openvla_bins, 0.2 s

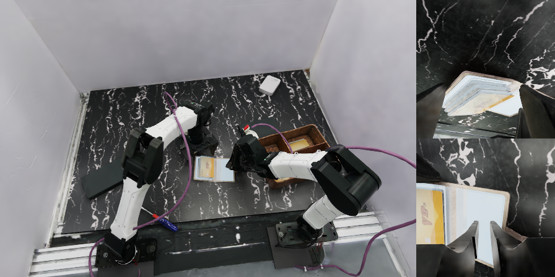R 89 102 961, -41 -6 91, 90 18 41, 15. L -26 74 975, 0 57 82, 83 -46 31, 89. Camera 891, -2 -54 -84

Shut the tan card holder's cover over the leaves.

128 128 128 128 128 128 44 128 128 128 127 128 128 246
